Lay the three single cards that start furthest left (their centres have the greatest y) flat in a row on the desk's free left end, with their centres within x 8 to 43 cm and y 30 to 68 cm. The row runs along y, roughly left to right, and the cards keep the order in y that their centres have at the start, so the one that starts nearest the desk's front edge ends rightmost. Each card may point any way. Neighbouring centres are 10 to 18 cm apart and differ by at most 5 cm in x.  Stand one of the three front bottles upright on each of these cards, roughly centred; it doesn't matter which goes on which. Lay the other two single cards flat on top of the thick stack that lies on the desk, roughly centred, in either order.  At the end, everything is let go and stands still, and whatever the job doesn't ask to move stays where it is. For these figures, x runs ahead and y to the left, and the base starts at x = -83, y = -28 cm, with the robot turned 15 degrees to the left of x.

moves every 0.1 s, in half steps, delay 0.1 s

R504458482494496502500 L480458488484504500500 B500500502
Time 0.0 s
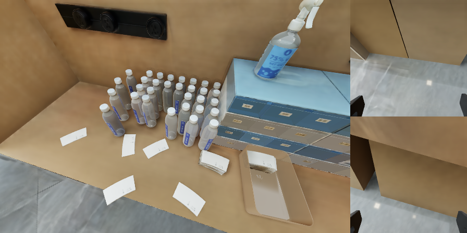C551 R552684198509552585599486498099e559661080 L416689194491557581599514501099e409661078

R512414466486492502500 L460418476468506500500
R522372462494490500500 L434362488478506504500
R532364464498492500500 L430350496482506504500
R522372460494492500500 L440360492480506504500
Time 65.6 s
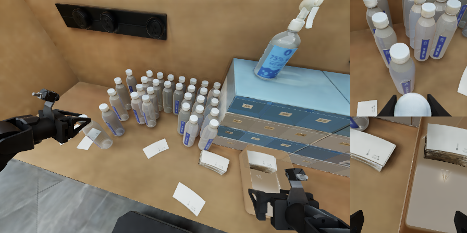C551 R570612265500582557600500499094e604604175 L419590316535556575591500458031e338565241

L415512525496484501490
L415512523496484499490
L413514523496484499490
L413512523496484501490
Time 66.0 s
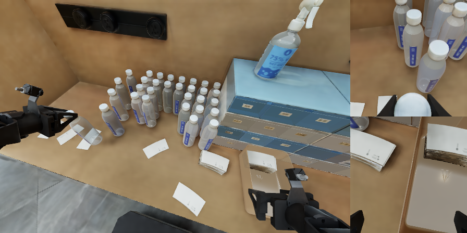C551 R570612265500582557600500499094e604604175 L406590320530556578593500464031e335564232

L413514523496484501490
L414514521496484501490
L412516519494484500490
L414518519494484500490
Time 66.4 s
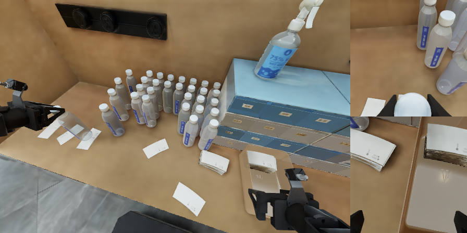C551 R570612265500582557600500499094e604604175 L392589325524556579596500471031e334563226

L412518519494484502490
L412520519494484502490
L410520520496484501490
L410520518496484501490
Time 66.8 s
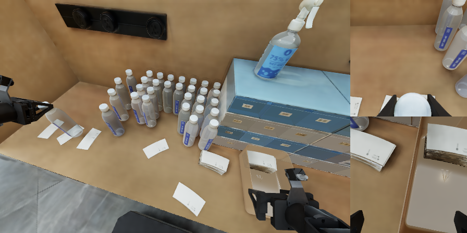C551 R570612265500582557600500499094e604604175 L379589329519555581597500478031e333563222

L409520516494484500490
L409518516494484502490
L409518516494484502490
L411520515494484502490
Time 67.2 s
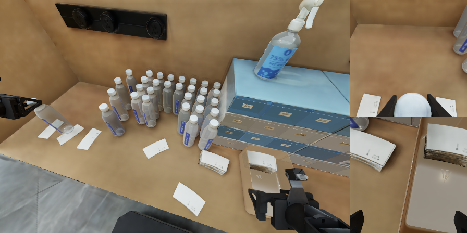C551 R570612265500582557600500499094e604604175 L365589333513556582599499485031e333563221

L409520516494484502490
L414520512496486501490
L420520511496488501490
L432524508494492502490
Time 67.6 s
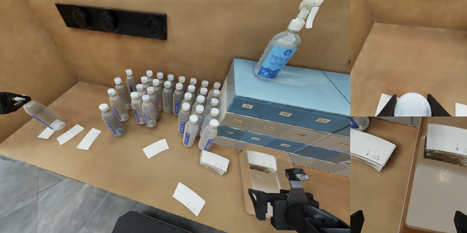C551 R570612265500582557600500499094e604604175 L352589337509556583600498491031e333563221

L436524509494494502490
L444526509495496503490
L450526507495496503490
L464526505494496502490
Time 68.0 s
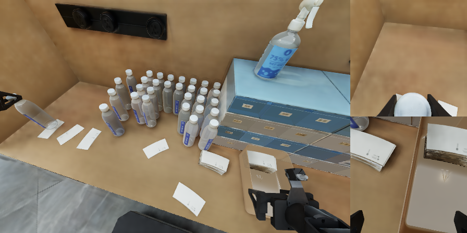C551 R570612265500582557600500499094e604604175 L342590339507556583600499493031e333563221

L478528504
L488532503
L490536501
L492532500
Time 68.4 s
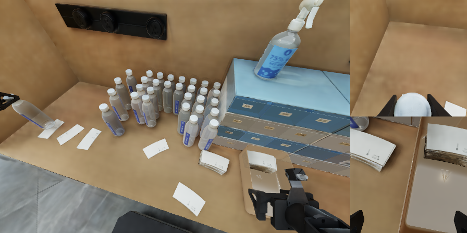C551 R570612265500582557600500499094e604604175 L339592340506556583600499494031e333563222

L493530498
L498532499
L499536498
L499530496
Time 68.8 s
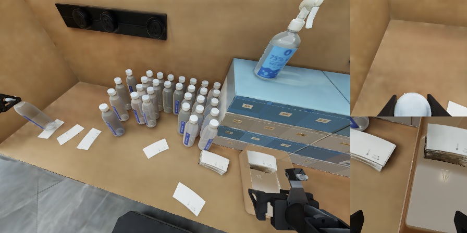C551 R570612265500582557600500499094e604604175 L338595340505556583600500494031e333563222

L499524496
L499518498
L499518498
L501518498
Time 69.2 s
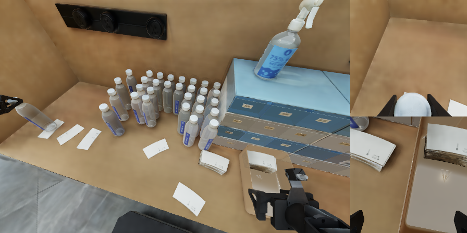C551 R570612265500582557600500499094e604604175 L338596340505557582600500494031e333563223

L499518496
L499514498
L499510498
L500504500
hold
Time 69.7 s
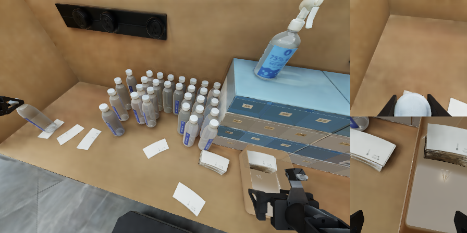C551 R570612265500582557600500499094e604604175 L338598339505558581600500494031e333563223

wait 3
L500504500
L500508500
L500506500500500500532
L499502498500500500532
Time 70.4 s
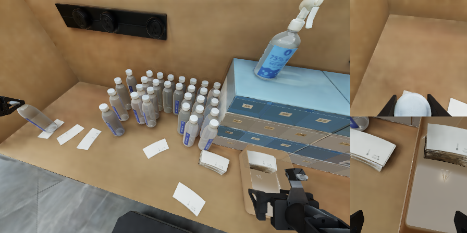C551 R570612265500582557600500499094e604604175 L338598340505557582600500494037e333563223

L499504498500500500524
L499504498498500501505
L499506496
hold
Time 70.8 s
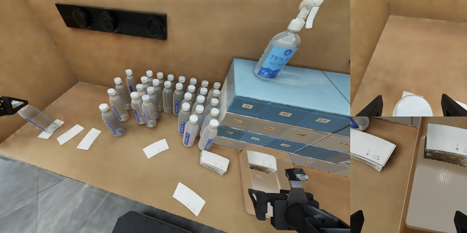C551 R570612265500582557600500499094e604604175 L338598340505557582600499494061e333563222

hold
L498486476
L498470453
L514456443504504501500
L531454444504506499500
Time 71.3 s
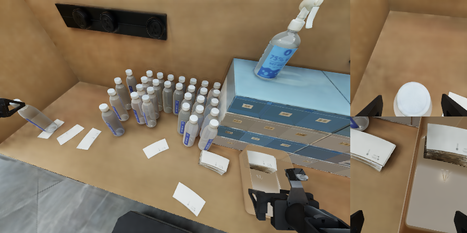C551 R570612265500582557600500499094e604604175 L337596333504559581600500494061e332562218

L564468467504510499500
L583478484504512501500
L590490488502514499500
L591488490502516499500
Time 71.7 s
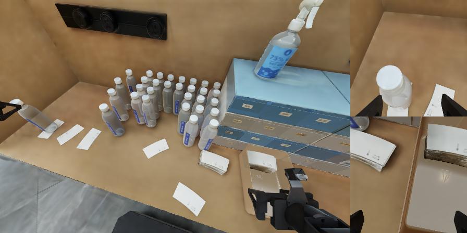C551 R570612265500582557600500500094e604604176 L348593328508559580600500491061e332562213

L589488491502514499500
L589488493504514501500
L598490495504518499500
L596490495502516499500
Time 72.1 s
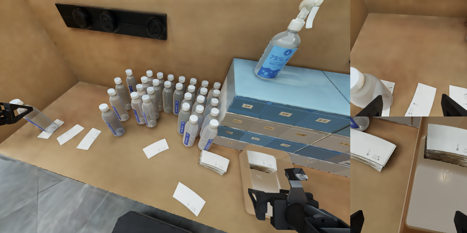C551 R570612265500582557600500500094e604604176 L361593327513559580599500485061e332562215

L592488494502514499500
L595488493504516501500
L593488492504516501500
L594490489502516499500
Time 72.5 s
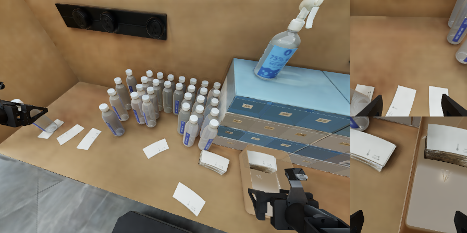C551 R570612265500582557600500500094e604604176 L376593326517559579598499479061e332563220

L593488490504516499500
L593488490504516501500
L591488490504516501500
L591486490504516501500
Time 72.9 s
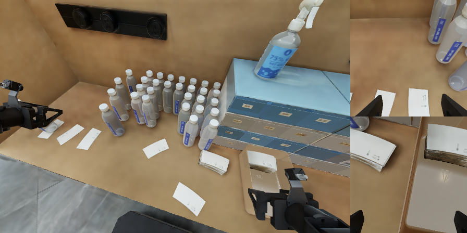C551 R570612265500582557600500500094e604604176 L390593325523559577596498473061e334563226

L586486490504514501500
L588486489504516501500
L588486487504516501500
L586486490504514501500
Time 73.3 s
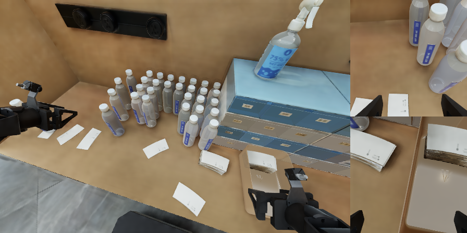C551 R570612265500582557600500500094e604604176 L405593324528560575594498467061e336565235

L588486487504516501500
L588484487506516500500e524522558
L584486488506514500500e526526559
L587504483500516500500
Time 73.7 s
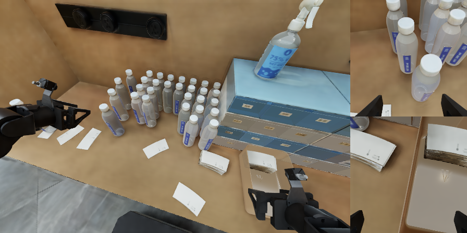C551 R570612265500582557600500500094e604604176 L419590324533557575592499461061e341567246

L587502483501516502500
L583496486502514501500
L583498484502514501500
L583492484504514499500
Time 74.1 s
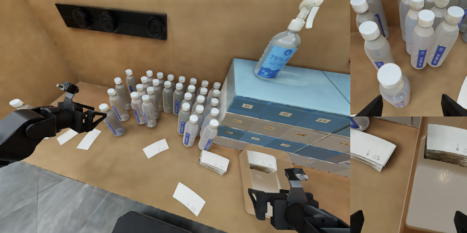C551 R570612265500582557600500500094e604604176 L434592323537559572589499455061e348570258

L581490485504514501500
L581492485502514501500
L581492485502514501500
L579492487504514501500e556512554
